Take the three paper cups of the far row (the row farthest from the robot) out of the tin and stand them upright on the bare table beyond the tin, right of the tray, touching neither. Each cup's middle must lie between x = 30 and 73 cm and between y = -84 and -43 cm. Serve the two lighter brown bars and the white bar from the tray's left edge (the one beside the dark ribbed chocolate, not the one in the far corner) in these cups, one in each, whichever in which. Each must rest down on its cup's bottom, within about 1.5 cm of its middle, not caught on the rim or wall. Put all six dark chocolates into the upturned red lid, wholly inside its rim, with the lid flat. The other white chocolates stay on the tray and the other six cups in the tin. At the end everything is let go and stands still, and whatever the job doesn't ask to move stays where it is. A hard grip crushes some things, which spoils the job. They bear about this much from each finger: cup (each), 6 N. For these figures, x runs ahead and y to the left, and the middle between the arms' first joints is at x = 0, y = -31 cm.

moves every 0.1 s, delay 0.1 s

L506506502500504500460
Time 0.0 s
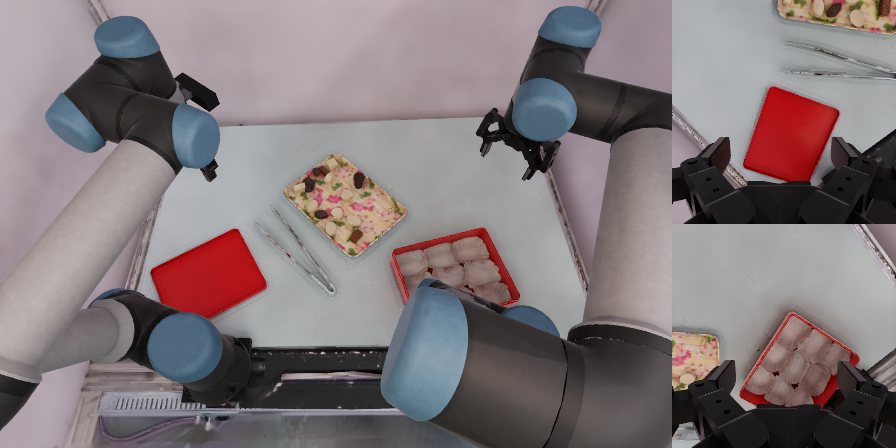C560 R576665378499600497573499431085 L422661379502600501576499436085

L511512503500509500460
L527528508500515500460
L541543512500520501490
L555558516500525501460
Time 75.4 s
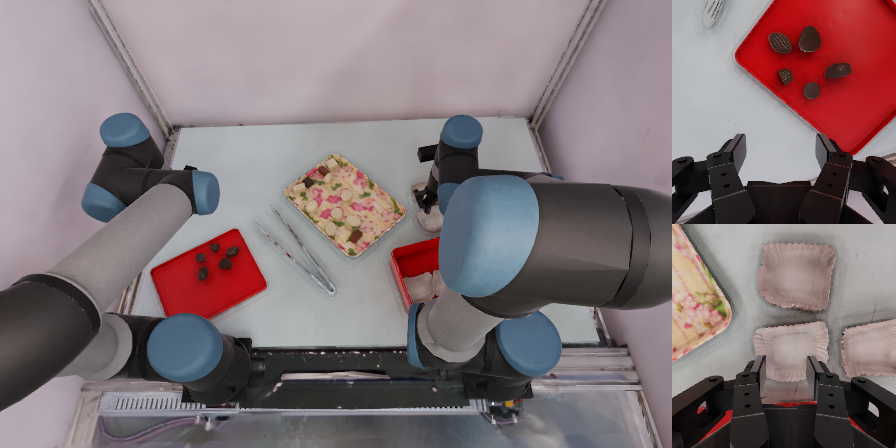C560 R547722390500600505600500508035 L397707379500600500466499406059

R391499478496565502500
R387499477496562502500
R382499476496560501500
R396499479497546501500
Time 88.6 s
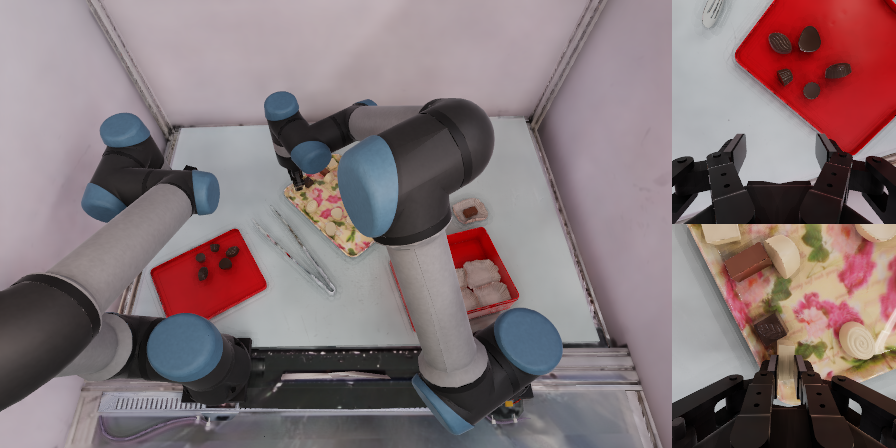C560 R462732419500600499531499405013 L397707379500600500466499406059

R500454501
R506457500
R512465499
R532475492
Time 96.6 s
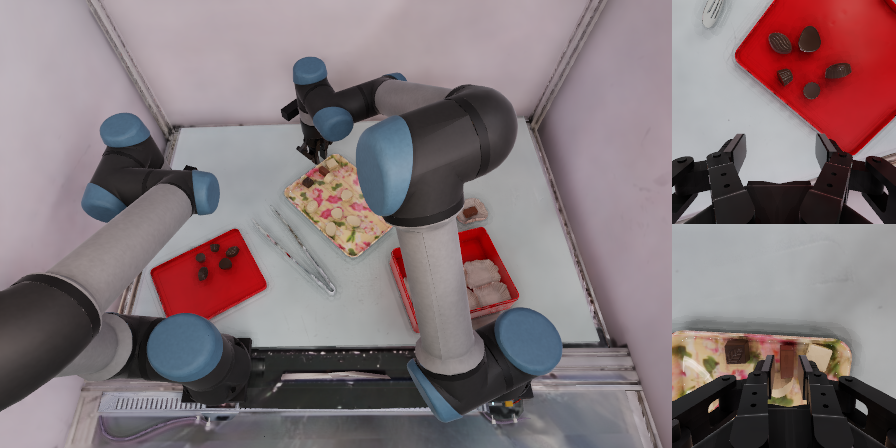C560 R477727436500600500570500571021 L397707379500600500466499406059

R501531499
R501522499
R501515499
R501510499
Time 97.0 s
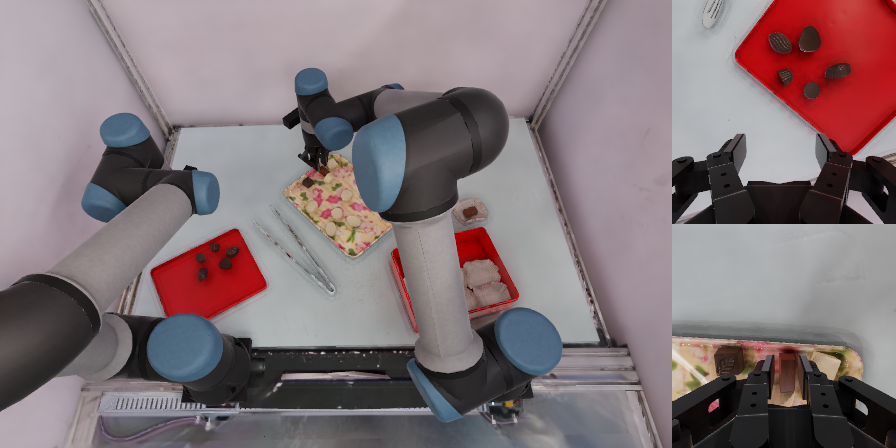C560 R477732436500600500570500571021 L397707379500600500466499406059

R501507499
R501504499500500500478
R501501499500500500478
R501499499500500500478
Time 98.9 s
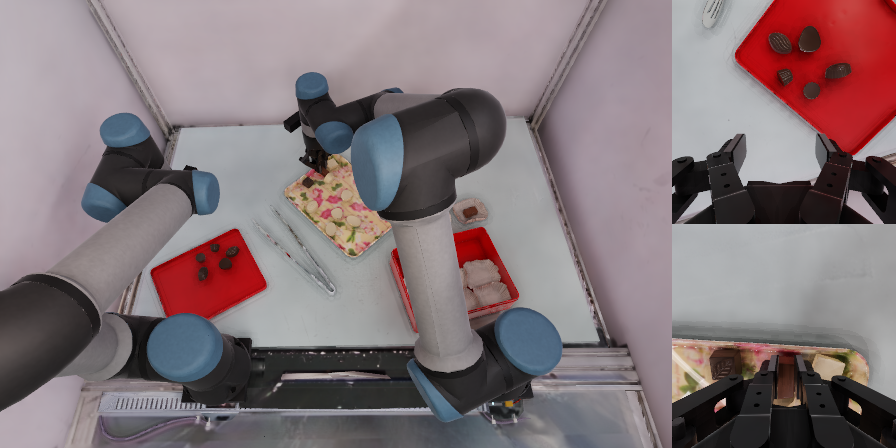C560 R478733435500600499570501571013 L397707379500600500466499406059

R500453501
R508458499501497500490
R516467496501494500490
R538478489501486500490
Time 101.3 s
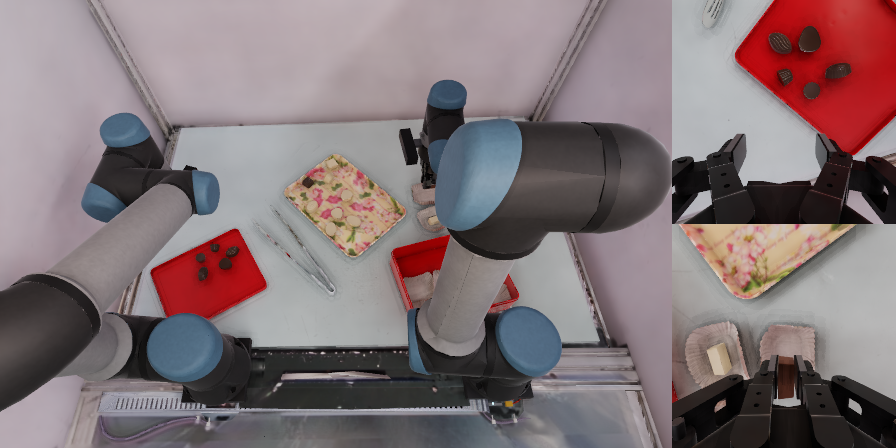C560 R549721411500600500488500599013 L397707379500600500466499406059

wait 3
R500509501500495500490
R500518501500491500490
R500529501500491500490
R500538500499493500490
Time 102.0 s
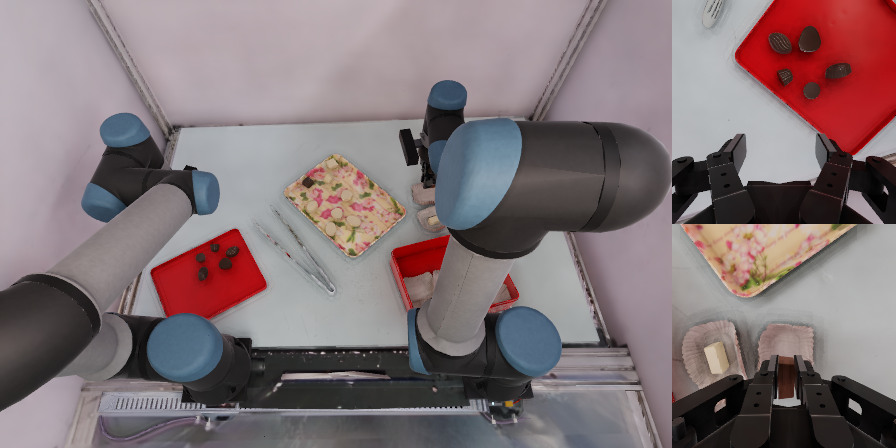C560 R549723411500600501484499599013 L397707379500600500466499406059

R500537500499496500490
R500533499
R500524499
R500516499
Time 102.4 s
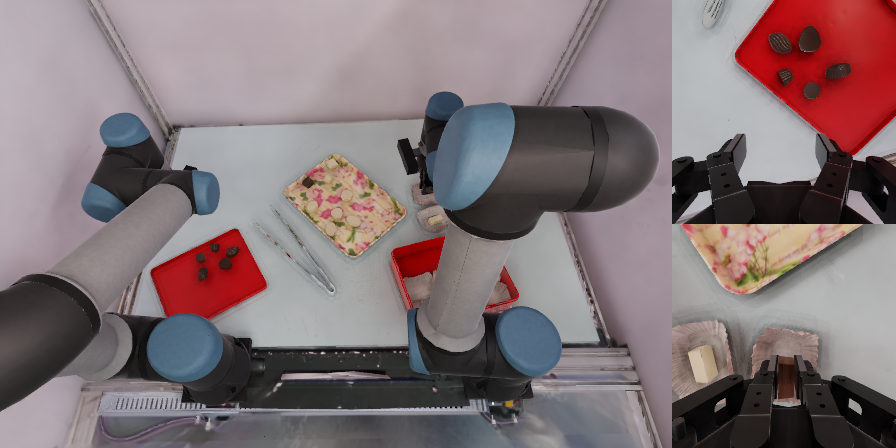C560 R549731411500600500481500598013 L397707379500600500466499406059

R500510499
R500507499
R500505499499500500514
R500504499499500500508
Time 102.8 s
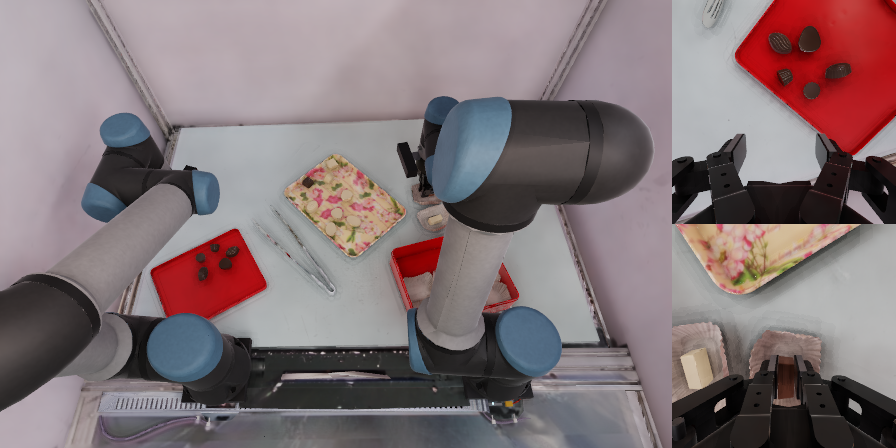C560 R549733411500600500481500598013 L397707379500600500466499406059

R500503499500500500508
R500501499500500500508
hold
hold
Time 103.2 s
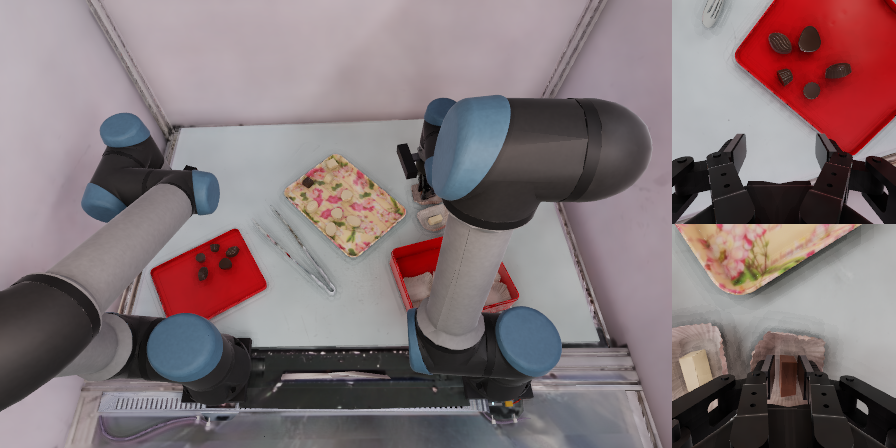C560 R549734411500600500481500598021 L397707379500600500466499406059

hold
R500492500
R500484500
R501468501
R502453501
R520443502
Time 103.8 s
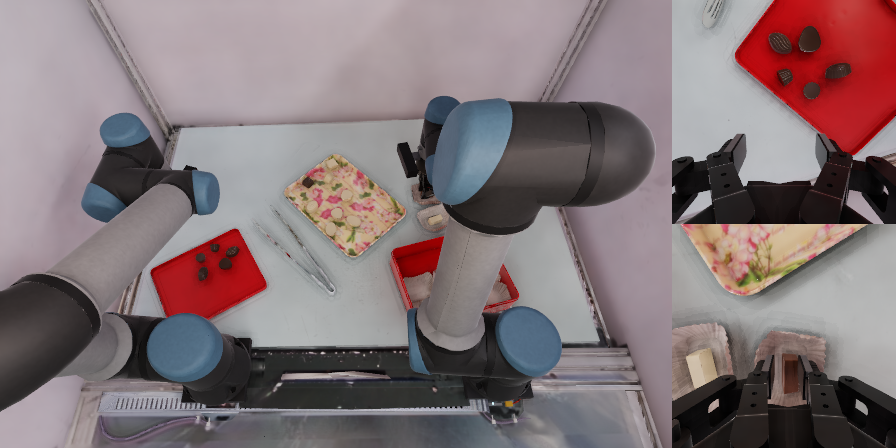C560 R549730411500600499481501598021 L397707379500600500466499406059

R538436502
R557435502501500500539
R571436502501500500539
R576440501501500500539
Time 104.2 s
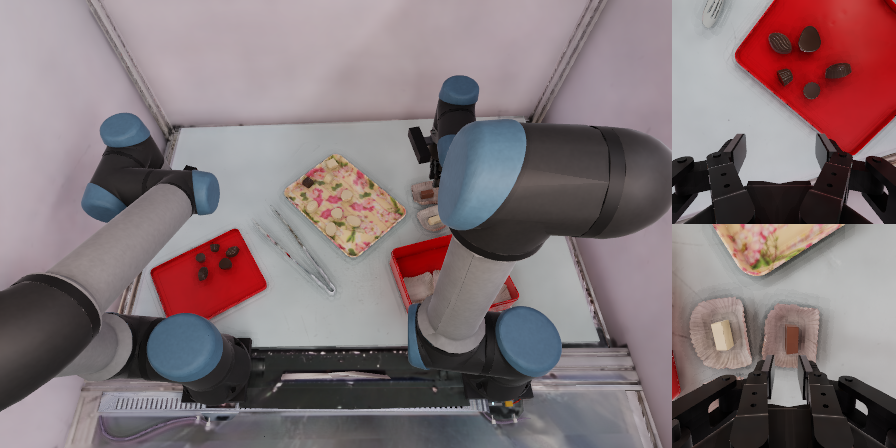C560 R559716411500600499481501598022 L397707379500600500466499406059

R577444501501500500538
R565454501501500500523
R552463501500500500509
R534475501
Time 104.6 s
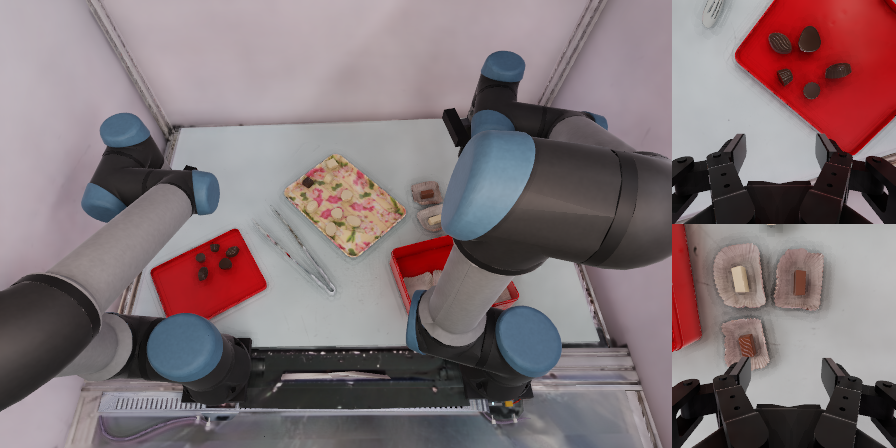C560 R577703411500600499481501598060 L397707379500600500466499406059

R521483501
R511489501
R506493501
R503495501
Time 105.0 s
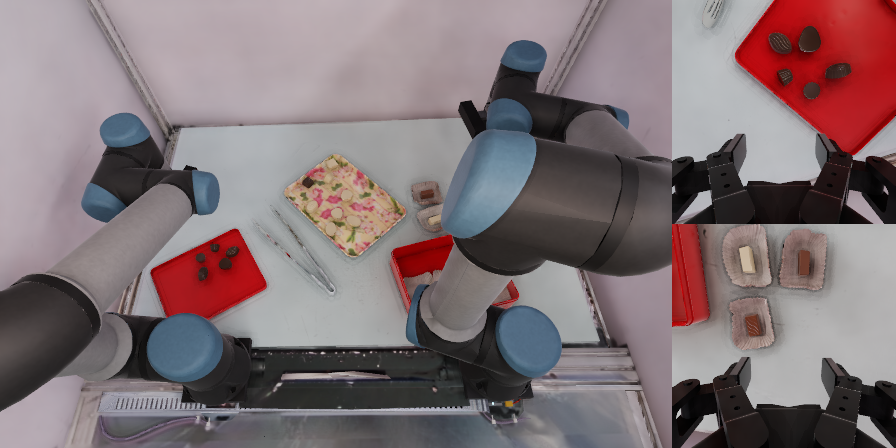C560 R581701411499600499481501598060 L397707379500600500466499406059

R502496501
R501496501
R500497501
R500498501
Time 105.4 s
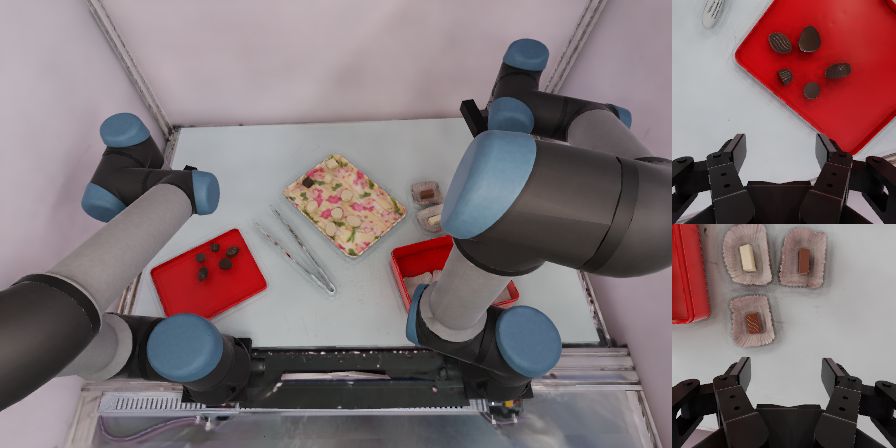C560 R581700411500600499481501598060 L397707379500600500466499406059

hold
hold
L507502504500502500476
L514503508500504500476
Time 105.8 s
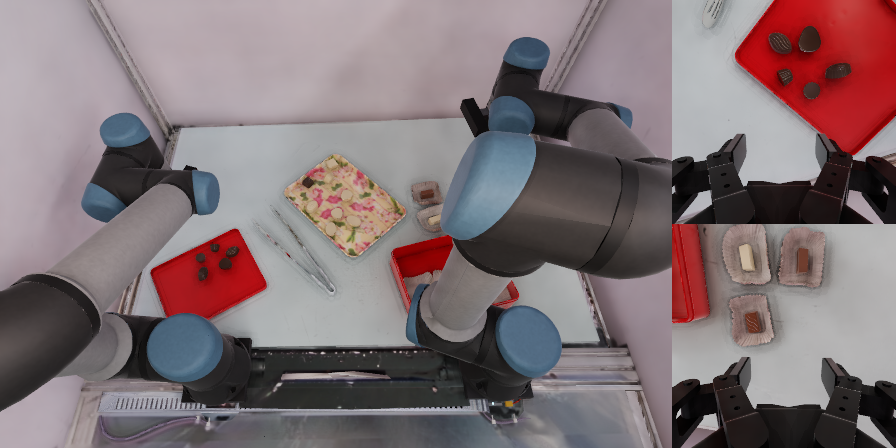C560 R581700411500600499481501598060 L397707379500600500466499406059

L533507521500507500476
L551510531500510500490
L569514543500512500483
L582516551500514500500
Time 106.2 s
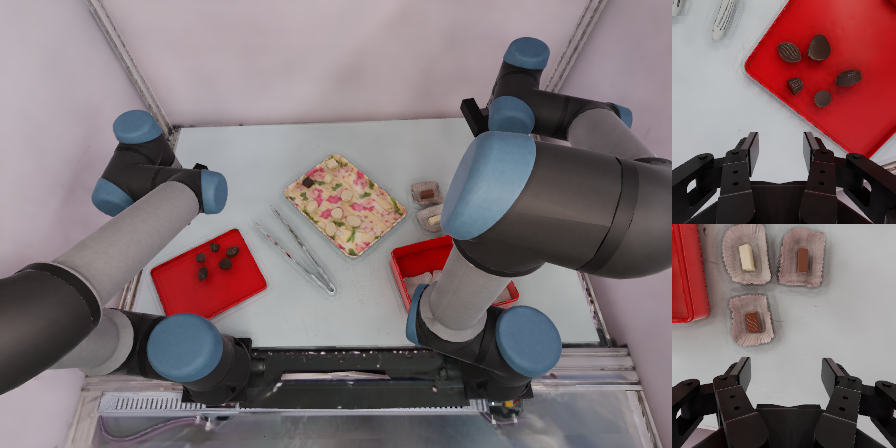C560 R581700411500600499481501598060 L405709384500600499461499408035

L590517555501515500500
L595518557501516500500
L597519558501516500500
L598519559500516500500
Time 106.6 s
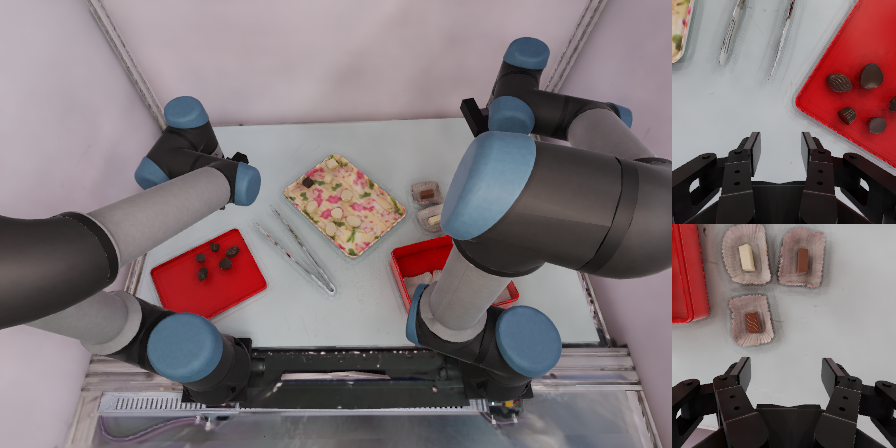C560 R581700412500600499481500598060 L429714400500600500448500415035

L599520559500515500500
L599520559500514500500
L596519557500512500500
L592519555500510499500
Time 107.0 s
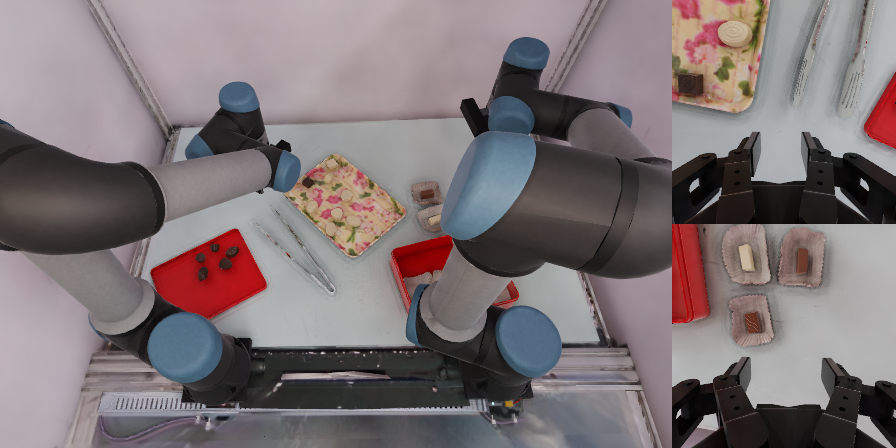C560 R581700412500600499481501598060 L451718414499600500438499421035

L576516545500507499500
L561513536500504499500
L541509524
L525505514
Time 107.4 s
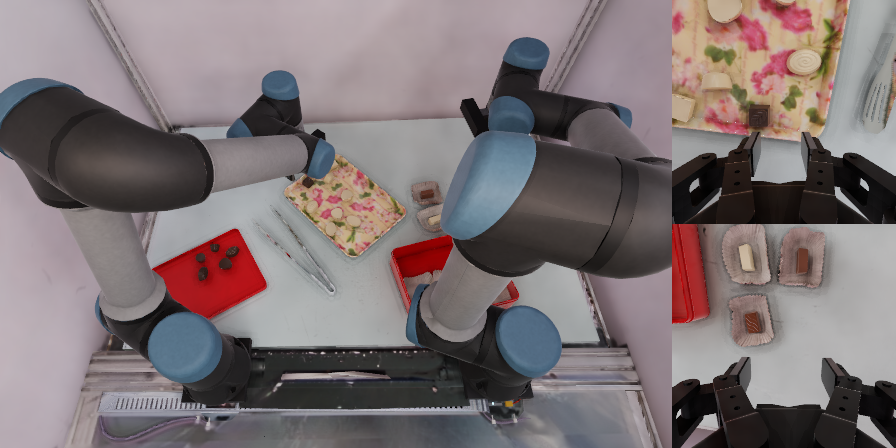C560 R581700412500600499481501598060 L466721423500600500435500424035

L514503508
L508502504
L504501502
L503501501
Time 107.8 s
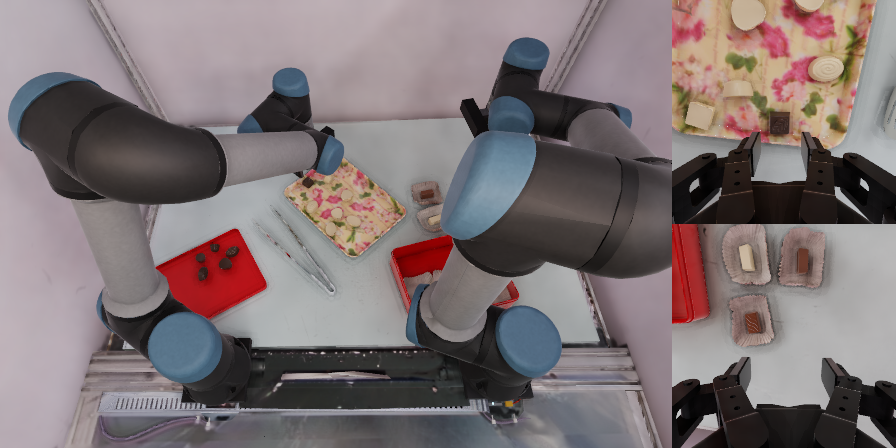C560 R581700411500600499481501598060 L469722425500600500435500424035

hold
hold
hold
hold
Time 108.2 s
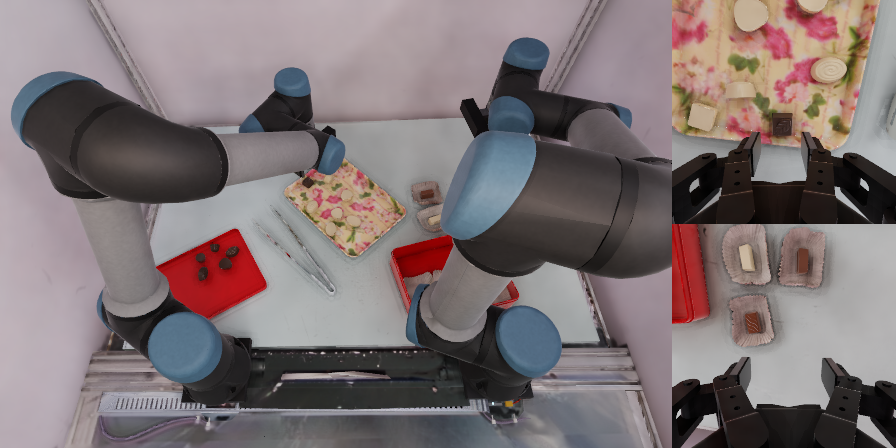C560 R581700411500600499481501598060 L470722425500600500435500424035

hold
L499508499
L500517499
L500529499
L499539499
L499537499
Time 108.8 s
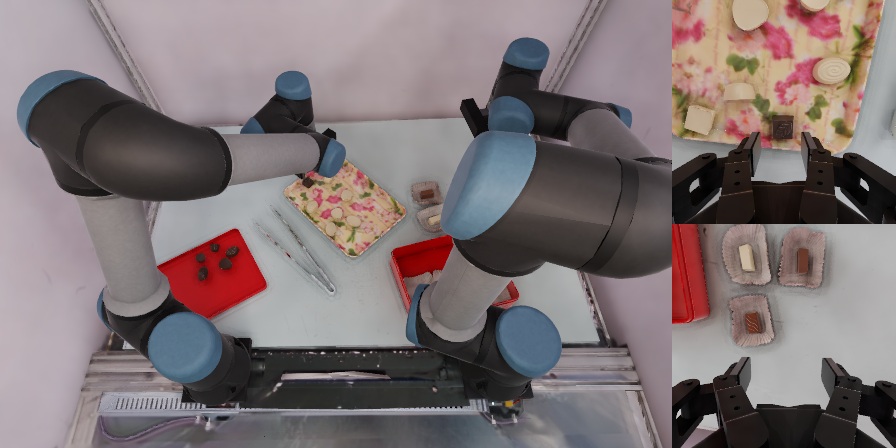C560 R581700411500600499481501598060 L470727425500600500435500424035

L499533499
L499523499
L499515499
L499509499
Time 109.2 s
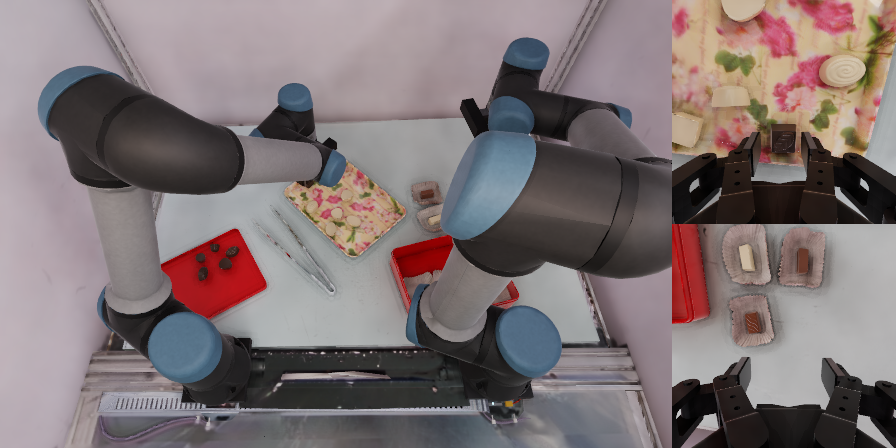C560 R581700411500600499481501598060 L470733425500600500435500424035

L499506498
L499503499500500501464
L499501499500500501464
L499499499500500501464
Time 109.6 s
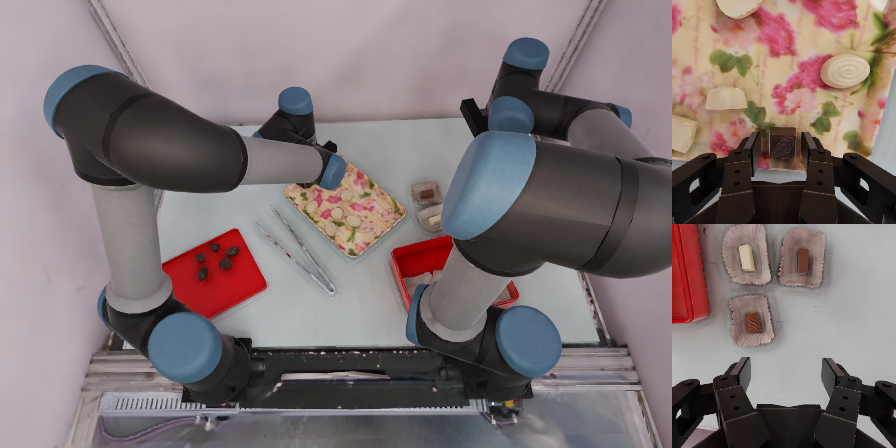C560 R581700411500600499481501598060 L470735425500600500435500424035

hold
L499498500500500500472
L500498500500500500478
L500498500500500500478
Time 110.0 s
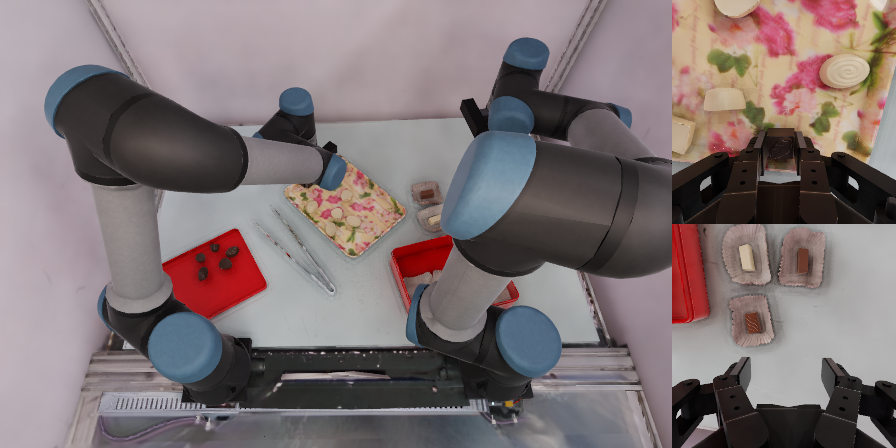C560 R581700411500600499481501598060 L469735425499600500435499424022

L500498500500500500478
L500498501
L500498501
L501498501
L501499501
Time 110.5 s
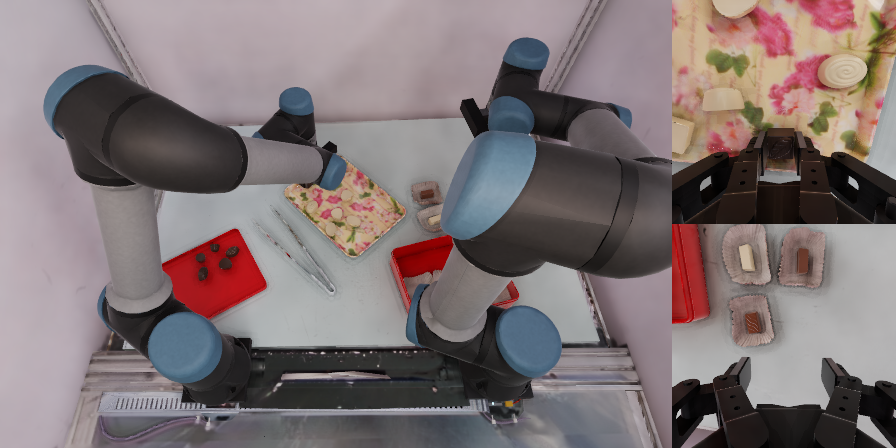C560 R581700411500600499481501598060 L469734425499600500435499424022

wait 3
L500490501
L500480501
L497463498
L493449495
L478453483500497500490
L464462472500494500490
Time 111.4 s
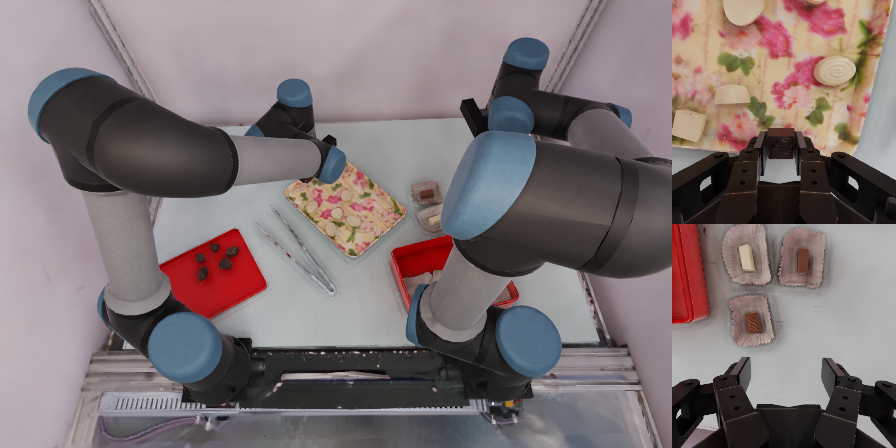C560 R581700411500600499481501598060 L469725424500600500435500424022

L444476456500491500490
L429488443500488500490
L418495434499486500490
L411499428499484500490
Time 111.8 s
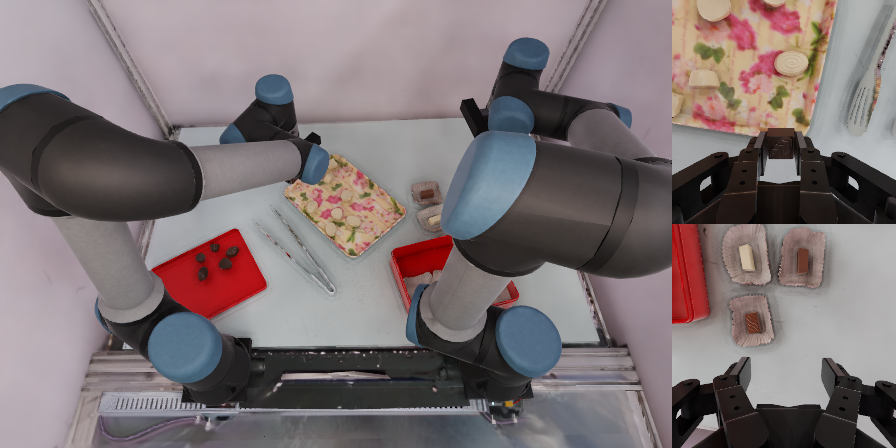C560 R581700411500600499481501598060 L453719412500600500442500419022

L408501426499482500490
L407502424500482500490
L407503423500481500490
L407503423500482500490
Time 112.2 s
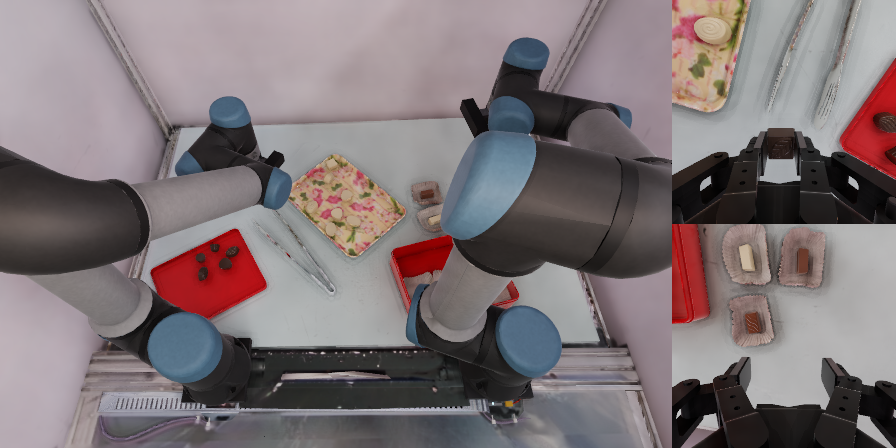C560 R581700411500600499481501598060 L434718396500600500453500412022

L407503423500483500490
L407503423499484500490
L410504425499486500490
L413504426499488500490
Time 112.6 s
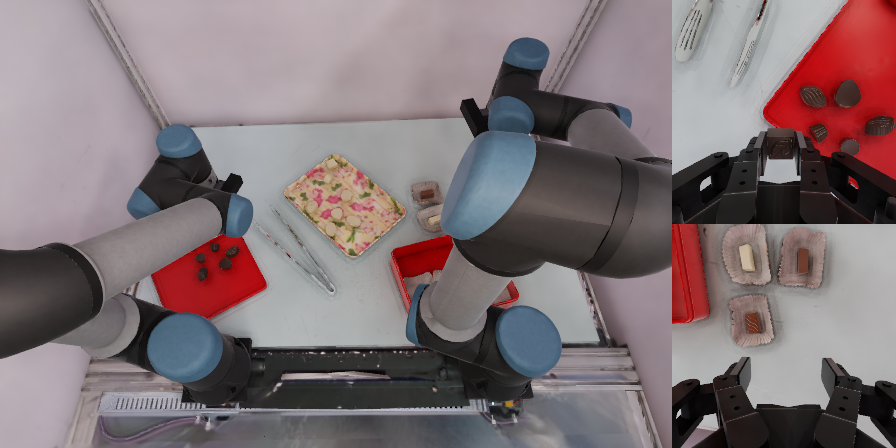C560 R581700411500600499481501598060 L409718376500600501467501406022

L428510438499492500490
L442516449499495500490
L462533465
L477548477
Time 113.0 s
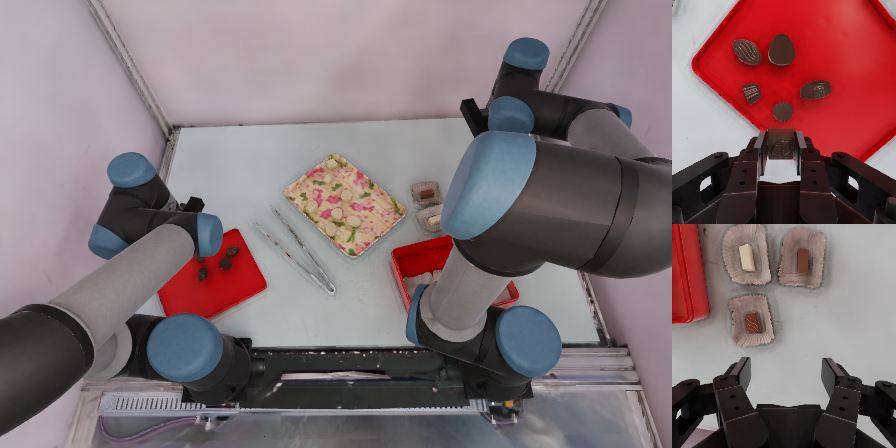C560 R581700411500600499481501598060 L394722364500600501472501404022

L488549486
L494546491
L497533494
L499522495
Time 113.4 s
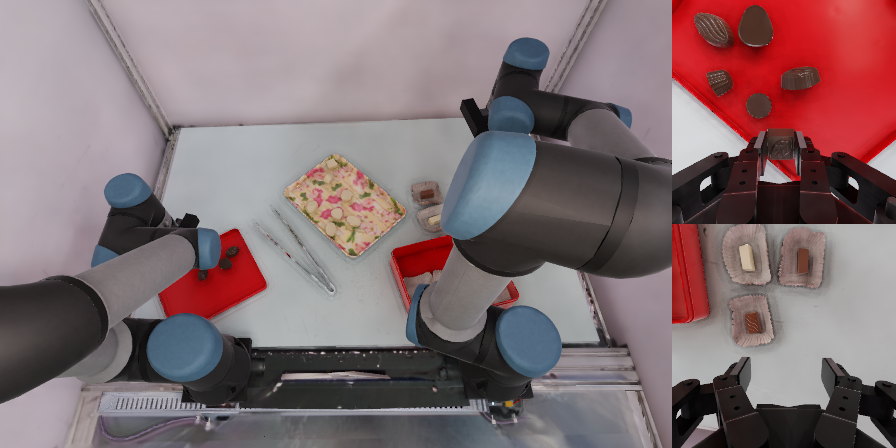C560 R581700411500600499481501598060 L392731362500600501473501404022

L499513496
L500508496
L500506496499500500514
L500504496499500500513
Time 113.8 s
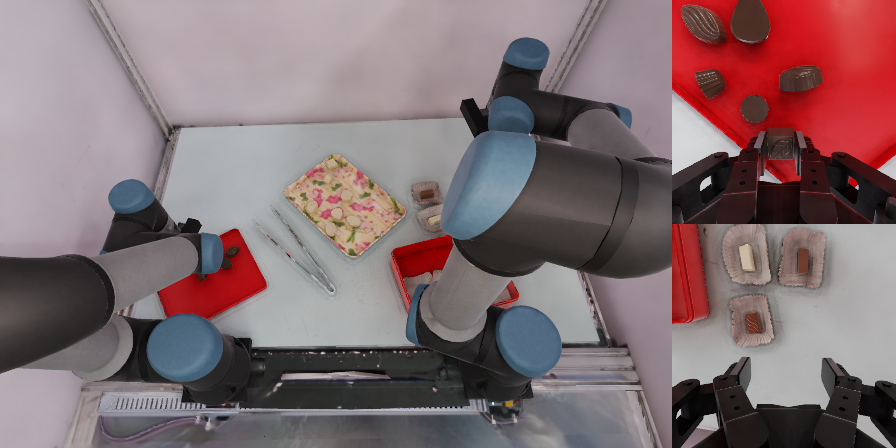C560 R581700411500600499481501598060 L392734362500600501473501404022

L500504496499500500513
L500502497499500500513
L500501498499500500513
hold
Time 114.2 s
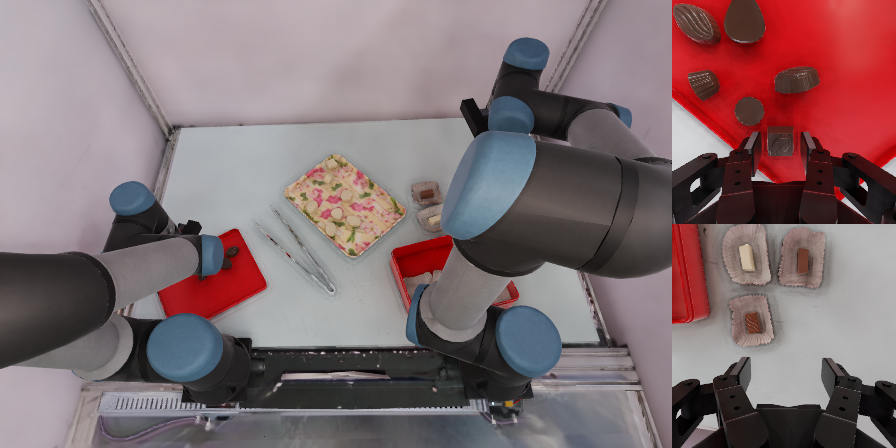C560 R581700411500600499481501598060 L392735361500600500473500404035

hold
L500493501
L500487501
L500474506
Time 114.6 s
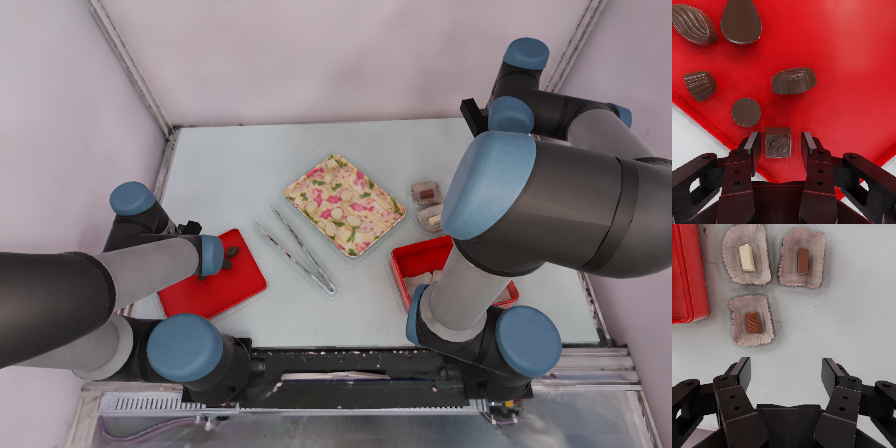C560 R581700411500600499481501598060 L392734361500600499473499404035

L500462511
L500450526
L500441540
L500437547501500500525
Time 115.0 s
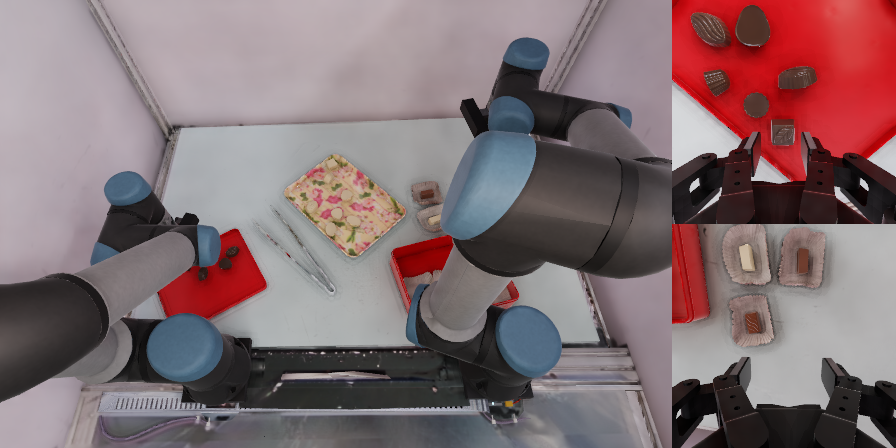C560 R581700411500600499481501598060 L392724366500600499473499404035

L500435551501500500525
L500445544501500500525
L500455536501500500525
L500470524501500500518
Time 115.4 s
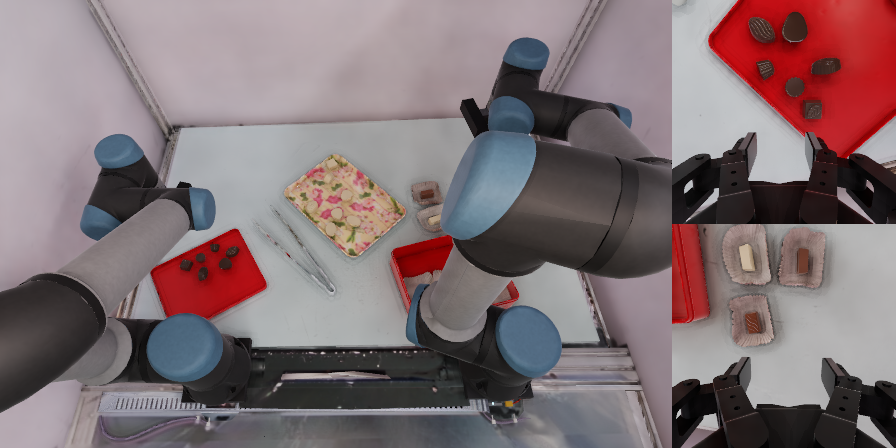C560 R581700411500600499481501598060 L392712375500600499473499404056

L500481515
L500489508
L500494505
L499496503
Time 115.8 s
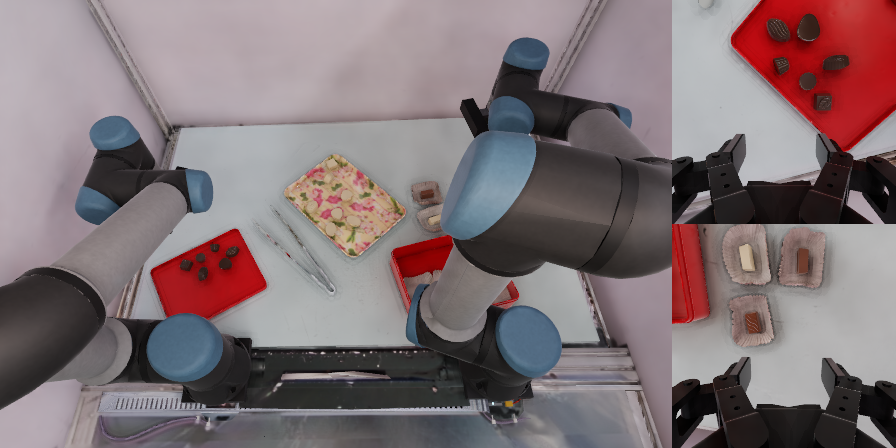C560 R581700411500600499481501598060 L392708378500600499473499404060

L499497502
L499498502
hold
hold
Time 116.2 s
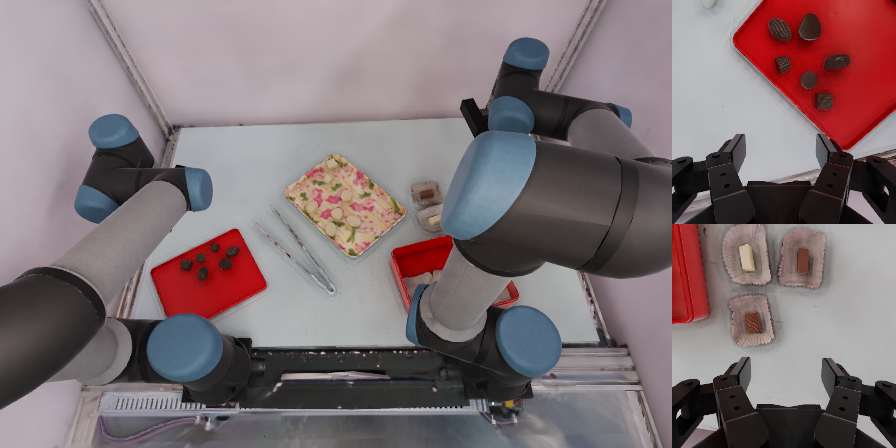C560 R581700411500600499481501598060 L392707379500600500473500404060

hold
hold
hold
hold
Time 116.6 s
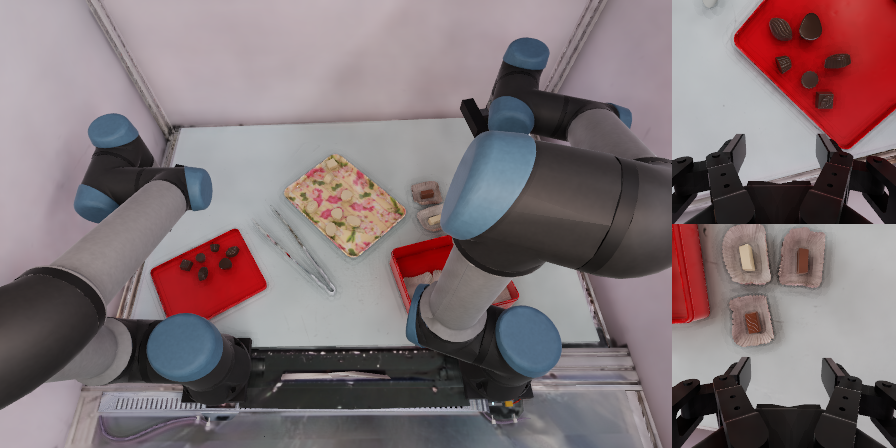C560 R581700411500600499481501598060 L392707379500600500473500404060

hold
hold
hold
hold
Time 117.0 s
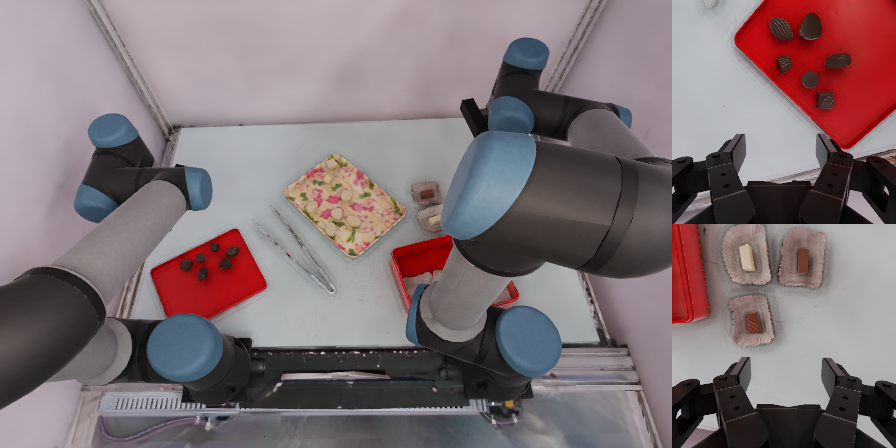C560 R581700411500600499481501598060 L392707379500600500473500404060

hold
hold
hold
hold
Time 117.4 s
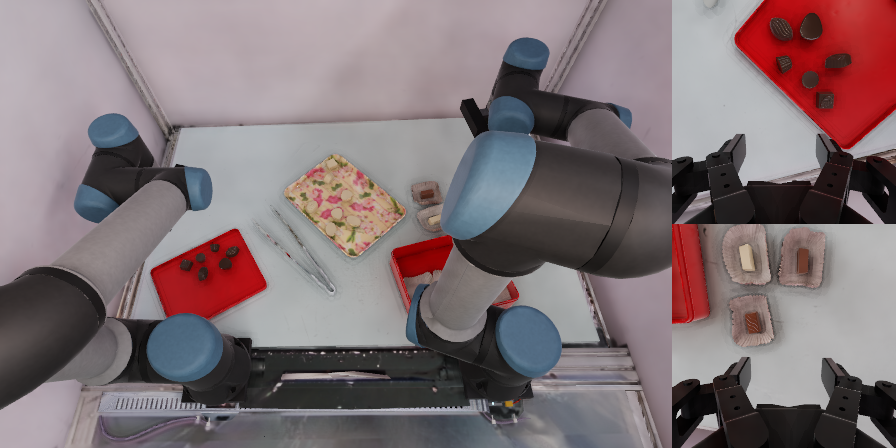C560 R581700411500600499481501598060 L392707379500600500473500404060

done
